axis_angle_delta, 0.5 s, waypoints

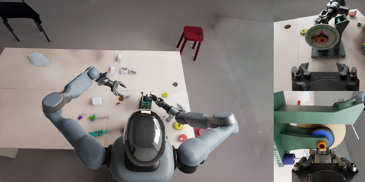R 524 -93 119, 64 77 1, -2 0 100, 35. L 530 125 168, -6 -71 -70, -98 17 -9, 76. Camera -116 27 1247, 52 0 -85, 2 -100 1

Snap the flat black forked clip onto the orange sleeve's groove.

right position: -1.0 0.2 -0.2; rotation: 0.25 -0.02 0.97 0.4; gripper: 0.0
left position: -0.1 0.1 0.1; gripper: 7.6
